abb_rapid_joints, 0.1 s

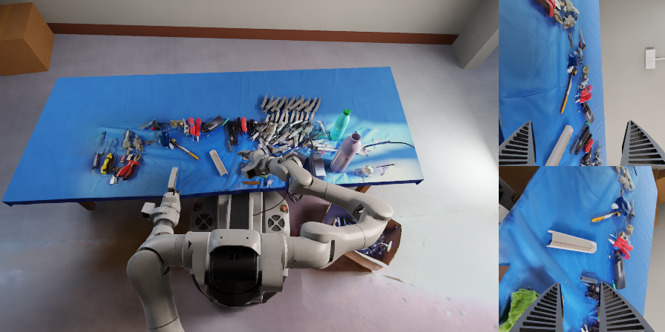R joints -43 -67 -60 -144 -19 -32 46, 495 -5 119, 51 51 -69, 59 38 72, 51. L joints 154 -18 -14 -164 -97 21 26, 357 268 161, 92 2 -39, 39 -3 92, 119. Camera -177 -26 1279, 48 -1 -88, 2 -100 2
T_ROB_R: MoveAbsJ [-43.3,-66.6,-60.2,-143.9,-19.5,-32.3,45.6], vmax, fine, tool0;
T_ROB_R: g_MoveTo 51.2;
T_ROB_L: MoveAbsJ [154.1,-17.7,-14.0,-164.1,-96.6,20.6,25.5], vmax, fine, tool0;
T_ROB_L: g_MoveTo 118.6;

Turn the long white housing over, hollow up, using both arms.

T_ROB_R: MoveAbsJ [-17.1,-44.4,-78.9,-119.3,-37.8,3.5,66.0], vmax, fine, tool0;
T_ROB_R: g_MoveTo 51.9;
